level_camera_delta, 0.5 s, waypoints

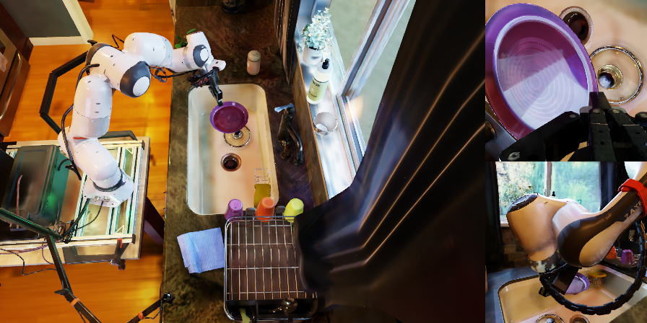R -90 1231 950, 29 86 -43, -42 52 75, 3. Camera 1284, 1 89 46, 100 -2 0

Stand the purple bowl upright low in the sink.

R534631344497542504497
